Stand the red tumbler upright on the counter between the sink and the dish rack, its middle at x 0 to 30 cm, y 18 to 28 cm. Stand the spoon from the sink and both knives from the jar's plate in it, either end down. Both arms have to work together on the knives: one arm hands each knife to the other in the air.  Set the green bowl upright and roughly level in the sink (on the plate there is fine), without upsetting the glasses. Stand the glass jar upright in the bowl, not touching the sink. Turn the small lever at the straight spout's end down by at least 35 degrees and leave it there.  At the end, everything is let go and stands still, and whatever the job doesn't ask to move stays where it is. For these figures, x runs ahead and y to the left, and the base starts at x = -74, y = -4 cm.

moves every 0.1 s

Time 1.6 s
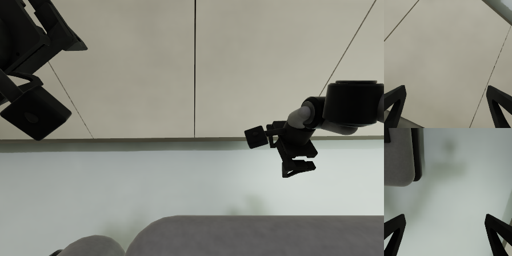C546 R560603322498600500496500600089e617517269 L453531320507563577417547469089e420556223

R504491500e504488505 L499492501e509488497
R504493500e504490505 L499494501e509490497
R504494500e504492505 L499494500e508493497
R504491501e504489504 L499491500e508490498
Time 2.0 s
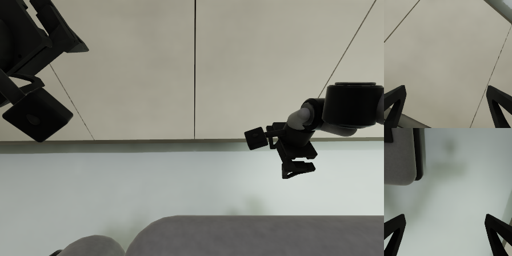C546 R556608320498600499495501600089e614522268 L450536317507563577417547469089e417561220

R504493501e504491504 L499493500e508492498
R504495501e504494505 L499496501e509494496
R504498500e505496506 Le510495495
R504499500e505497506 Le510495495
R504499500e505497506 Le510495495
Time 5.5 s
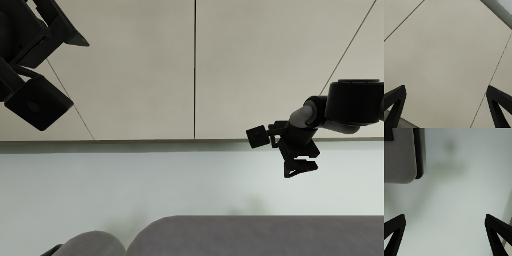C546 R557606320499600499496501600089e614520267 L450536321511565575421552467089e415560223

L511495514499503492500e494497515
L513496515499504492500e494496517
L515495517498504491500e493495519
L516494517498504490500e493494520
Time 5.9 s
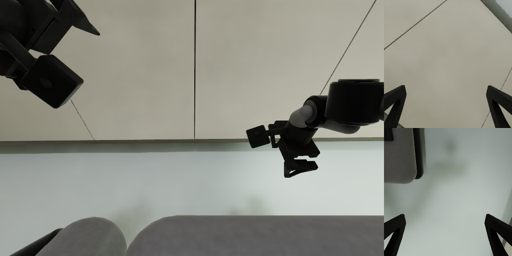C546 R557606320499600499496501600089e614520267 L454535327523565572428561468089e413559230

L517493518498504490500e493492521
L519492519497504490500e493490522
L520492520496504489500e493488524
L522491519496504489500e494486524
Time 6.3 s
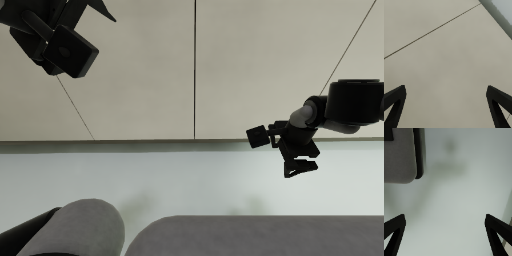C546 R557606320499600499496501600089e614520267 L460534335536565567437570466089e410556239

L522490519495504490500e494485523
L523490518494503490500e495482524
L524490518494502490500e496480522
L524490516494502491500e496478521
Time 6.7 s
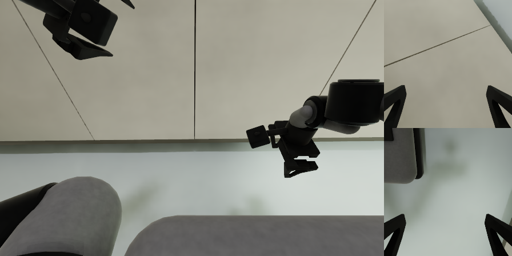C546 R558607320499600499496501600089e614520267 L467533342547565559447575461089e408550246

L523492516493501492500e497476520
L522491514492500492500e498474519
L522492513492499493500e499472517
L521493511492498494500e500471515
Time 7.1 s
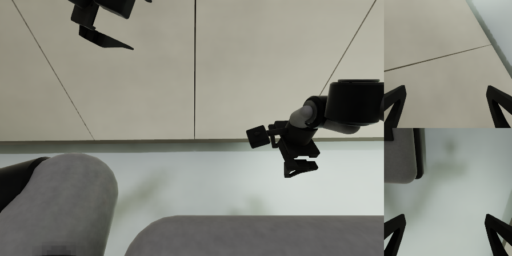C546 R558607320499600499496501600089e614520267 L474532349555566551457575449089e407541254

L519495509491497495500e501470512
L516495508491496495500e502469510
L514496506491495496500e503468507
L512498504491493497500e504468504
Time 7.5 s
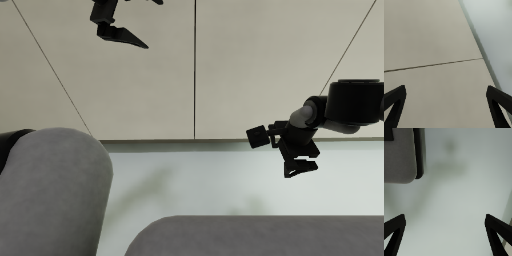C546 R558607320499600499496501600089e614520267 L481534354558570542469567433089e408529258

L509499501491492498500e505468501
L506500499491492498500e505469498
L503503498491491499500e506470495
L499517498488489499500e506472495
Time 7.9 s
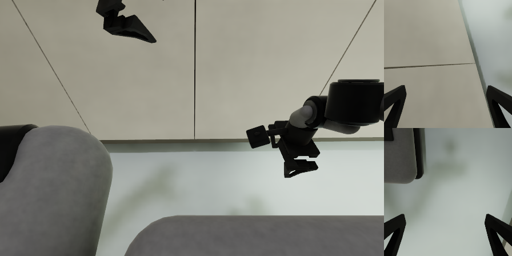C546 R558607320499600499496501600089e614520267 L482535353555574539480557420089e410517257

L492525496486487499500e505476492
L498500491493489500500e507474488
L499488490497490501500e508473485
L494502488494489500500e508478484
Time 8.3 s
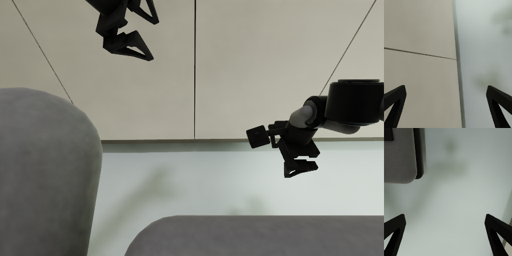C546 R558607320499600499496501600089e614520267 L479542350550579536496543410089e412508253

L491509485492488501500e507482483
L490503485495489502500e507484482
L490501485496489501500e508485481
L489505484495489501500e507488481
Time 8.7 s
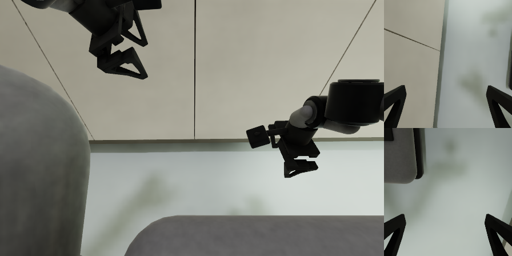C546 R558607320499600499496501600089e614520267 L474548344544584533512531406089e415503246

L490503484496490501500e506490482
L491505483496490501500e506492482
L492505483496491501500e506493483
L494503484497492501500e505494484
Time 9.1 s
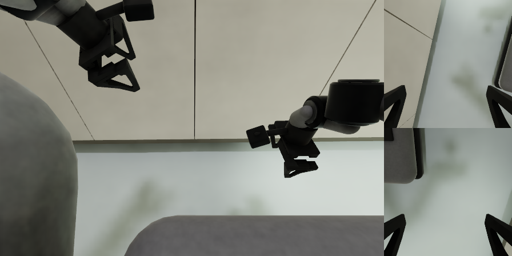C546 R558607320499600499496501600089e614520267 L469552337538587532525523406089e417500240

L494505484497493501500e505495484
L495505485498494500500e505496485
L496503487498495500500e504497487
L497502489498495500500e503498490
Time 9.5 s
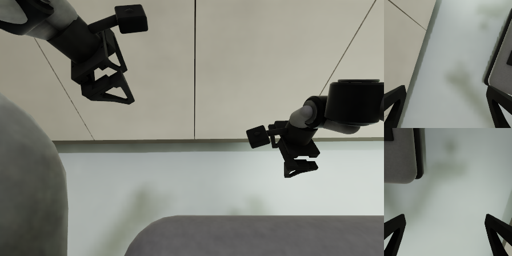C546 R558607320499600499496501600089e614520267 L467555332536588530533518407089e419499235

L499501491499496500500e502499492
L499501494e502499493
L500498497e501499496
L500497499e501499498
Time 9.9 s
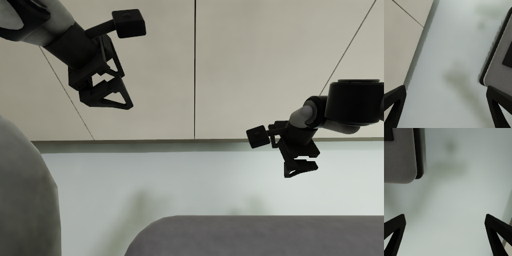C546 R558607320499600499496501600089e614520267 L466556329535589530537516408089e419498233

L501498500
L501498500
L502499500
L501498500
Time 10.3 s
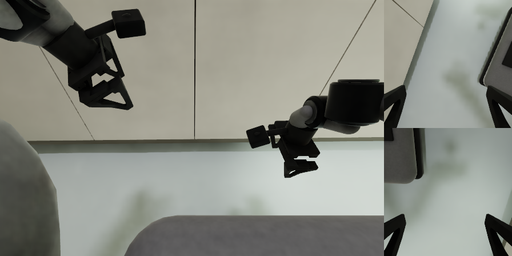C546 R558607320499600499496501600089e614520267 L466556329535589530537516408089e420498232

L501498501
hold
R500492500e500492500 L501492500e499493502
R500485500e500485500 L501485500e500486502
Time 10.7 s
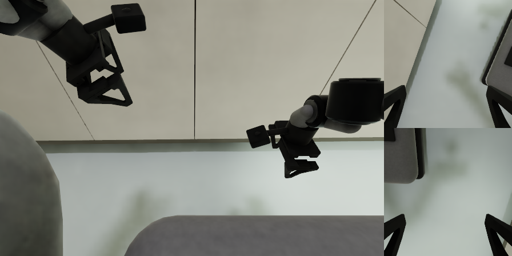C546 R557605320498600498496502600089e614519267 L466552329534588533536520409089e420497232

R500480502e501481501 L499486499e499481503
R501481502e502481503 L498493496496499499500e496480505
R501479500e503478504 L501486498497499499500e495477505
R501477500e502477503 L502476501e496476504
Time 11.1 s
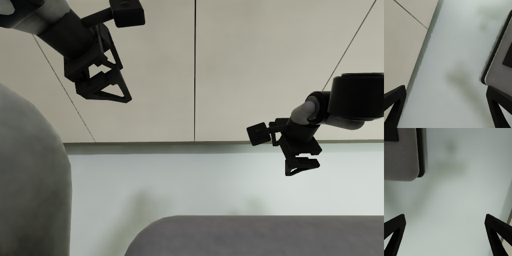C546 R556604318498600499497501600089e612518264 L465552329535588532535519408089e418496232

R501478501e502478504 L500482499e496478503
R501478500e503477504 L500485497e496477503
R501478501e503478505 L499480500e495476503
R501485500e503484506 L501490497e494482504
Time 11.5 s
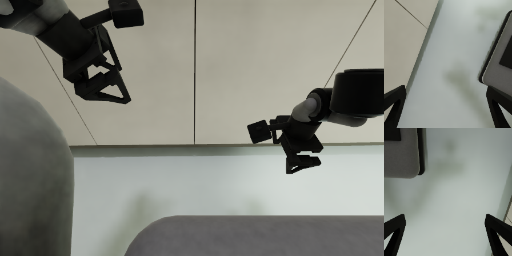C546 R563599323499600499494500600089e620513270 L472550329534589531539516410089e428492232

R500485499e503483505 L501483500e495482503
R500483500e503482505 L500481501e496481503
R500479500e502478504 L500478501e496477503
R501478501e503478504 L499480500e496477503
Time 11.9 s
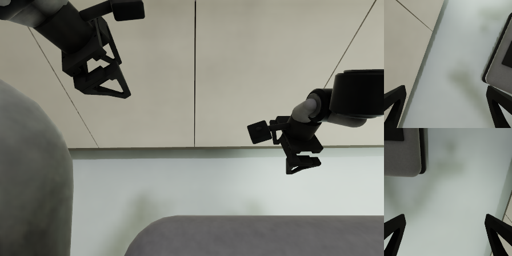C546 R559601322498600499498501600089e613515267 L468550333535589531535518408089e420494237

R501479500e503477505 L501484497e495476504
R500478500e503477505 L501474502e496475503
R500479500e503478505 L499479500e495476503
R500485500e503484506 L501492497497500499500e494483504
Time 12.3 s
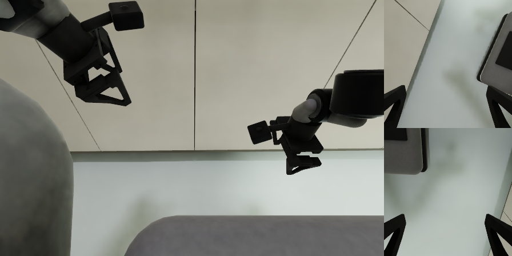C546 R558601320499600499496501600089e614515265 L467552328535589530537516408089e421494232

R500484501e503484505 L502481501e496482503
R500483501e503483505 L500480501e496481502
R500480500e503480505 L499487498e495479503
R500485500e503484506 L501491497e494483504
